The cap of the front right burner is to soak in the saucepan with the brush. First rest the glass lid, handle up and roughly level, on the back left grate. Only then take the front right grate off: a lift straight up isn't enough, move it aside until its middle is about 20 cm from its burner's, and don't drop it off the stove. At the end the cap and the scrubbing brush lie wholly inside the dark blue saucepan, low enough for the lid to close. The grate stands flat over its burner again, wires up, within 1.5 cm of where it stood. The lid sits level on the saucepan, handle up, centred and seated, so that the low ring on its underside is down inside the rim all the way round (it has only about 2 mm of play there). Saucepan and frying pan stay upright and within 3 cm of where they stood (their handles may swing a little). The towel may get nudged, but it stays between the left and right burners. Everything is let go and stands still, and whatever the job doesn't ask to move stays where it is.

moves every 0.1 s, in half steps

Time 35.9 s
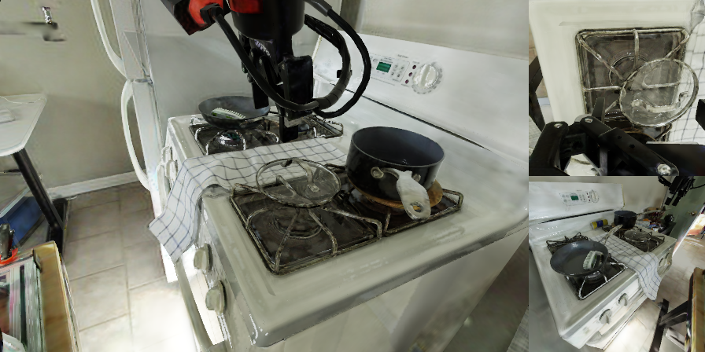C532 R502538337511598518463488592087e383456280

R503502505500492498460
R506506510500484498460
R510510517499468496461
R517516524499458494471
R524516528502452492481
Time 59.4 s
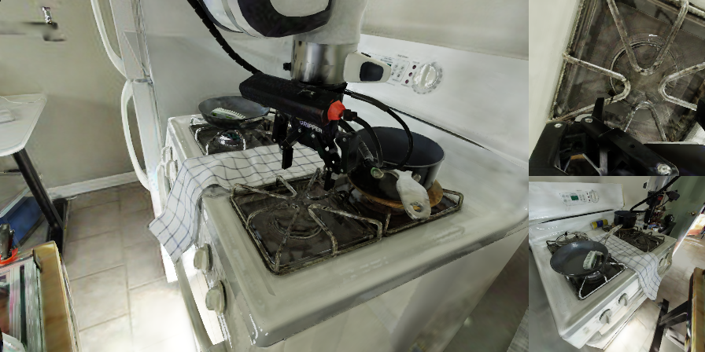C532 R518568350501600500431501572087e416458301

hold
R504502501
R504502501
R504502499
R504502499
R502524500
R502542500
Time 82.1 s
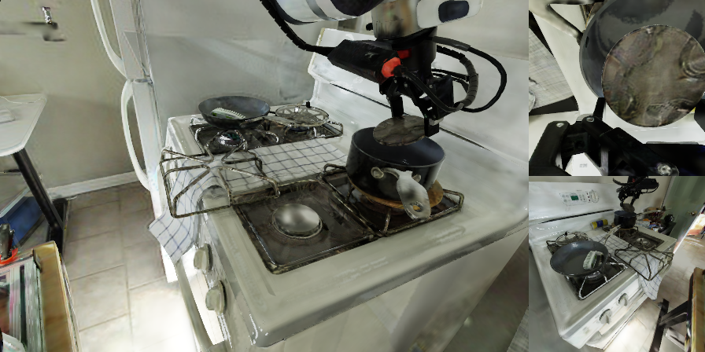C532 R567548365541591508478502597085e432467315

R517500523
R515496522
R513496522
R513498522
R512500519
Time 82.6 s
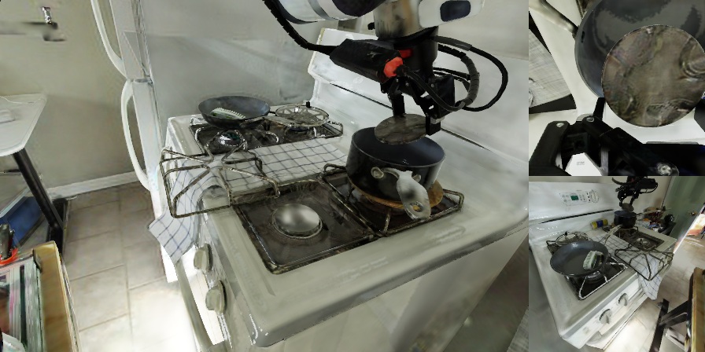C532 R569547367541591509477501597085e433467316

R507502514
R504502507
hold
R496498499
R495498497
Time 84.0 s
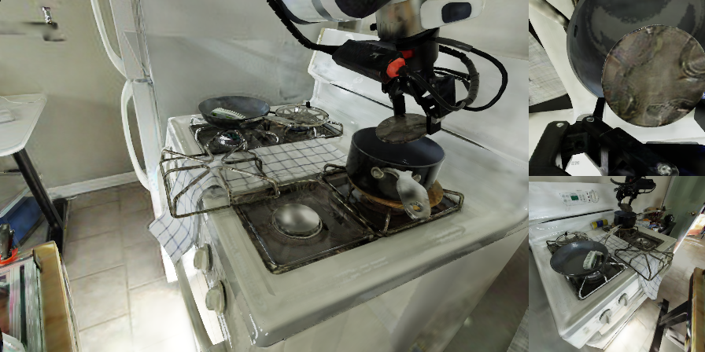C532 R569548368541591509477501597085e434469317

R492566498
R494580501
R501572502
R507568506503500495490
R509558506504500493490
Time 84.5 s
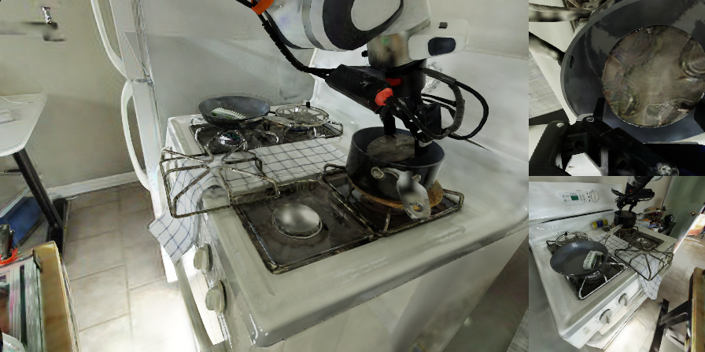C532 R567559367539592508477501597085e435470318

R509550506504500493490
R508544508503500495490
R506538508503500495490
R508528508503500495490
R508526508503500495490
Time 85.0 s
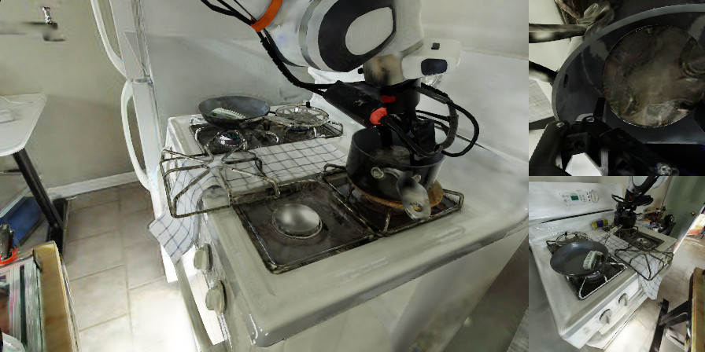C532 R568565367539592508477501597085e436471319

R508526508503500495490
R508528508503500495490
R508532508503500495490
R508528508503500495490
R506522508503500495490
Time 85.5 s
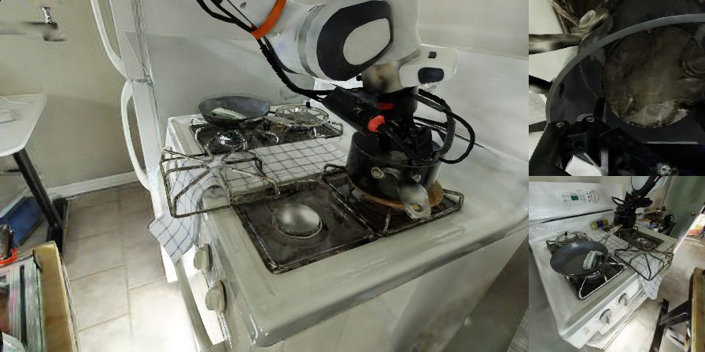C532 R568568367539592508477502597085e437472320

R506516508503500495490
R506512508503500495490
R507510506503500495490
R507510506503500495490
R505510505
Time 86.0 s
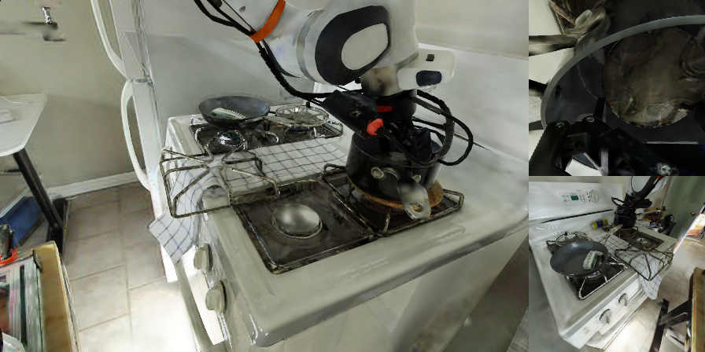C532 R568568368541591509477501597085e437472320

R503510503
R504506501
hold
hold
hold
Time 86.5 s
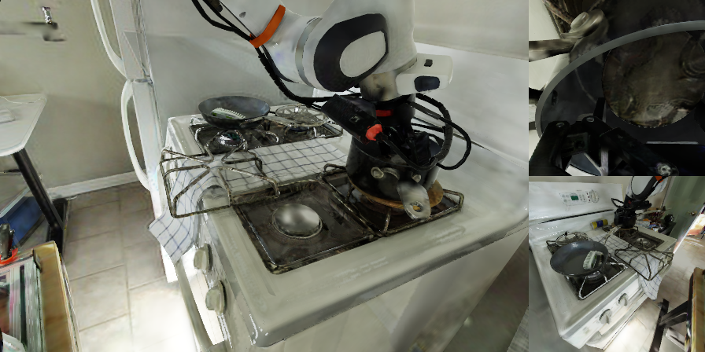C532 R568570368542590509477501597085e438473320

hold
hold
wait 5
R500498500500500500514
hold
hold
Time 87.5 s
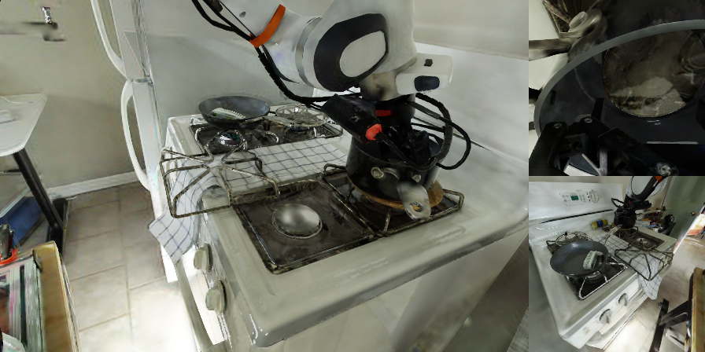C532 R569569368542590509477501597088e438473320

hold
hold
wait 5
R498476500
R498450500
R498404500
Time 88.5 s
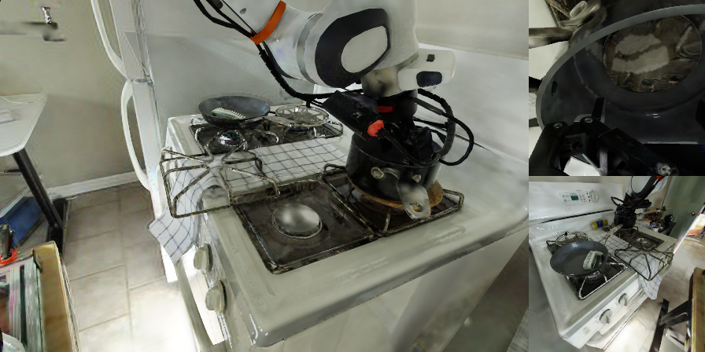C532 R569566369542590510477500597088e437472320

R495368497
R468364497496494507500
R443376497493490511500
R416424499492484515500
R401466503490478516500
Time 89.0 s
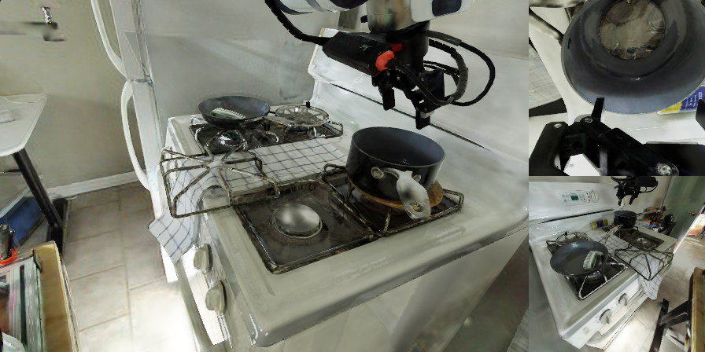C532 R563545370538592512474498597088e430466314

R390498503490474516500
R412512498491478512500
R409514495489478512500
R405510494489478514500
R392508495488476516500
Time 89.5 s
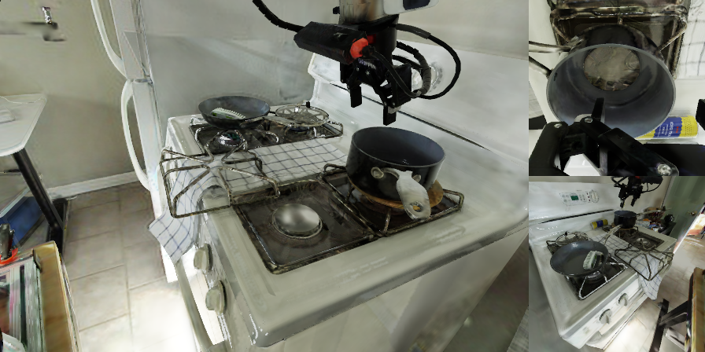C532 R548546372528595512464499593088e424462310

R413504494491480512500
R410502491491478512500
R406504490489476512500
R395506492489474514500
R415504493489480510500
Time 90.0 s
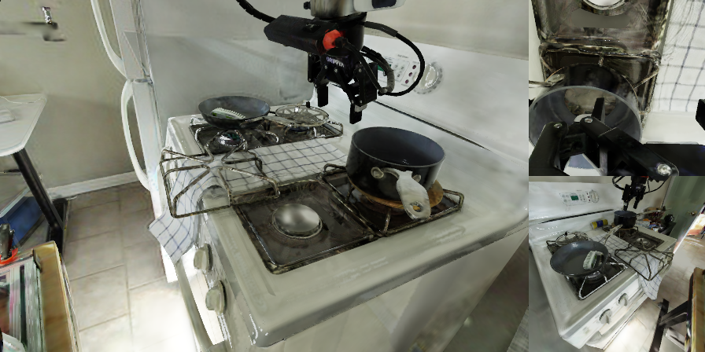C532 R533547374518598511454499589088e418459307

R414502492489478510500
R408504491489478512500
R397506492487474513500
R418504491489480510500
R418504491490480508500
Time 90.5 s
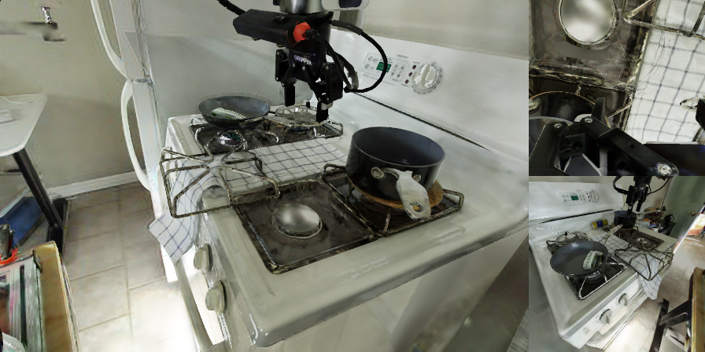C532 R517548376510599508444499583088e413457303

R414506490490480508500
R402510489488476509500
R422508490490480508500
R422512490490482506500
R420520490490484506500
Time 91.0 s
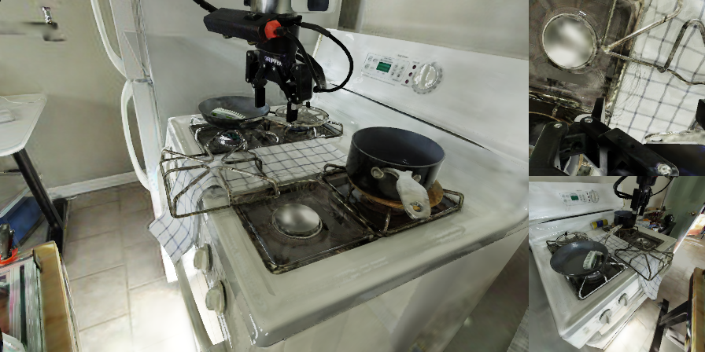C532 R503550377503600504437499578088e409456301

R410526489490484506500
R406534490493486504500
R406540490493490503500
R412542490496494499500
R441528490
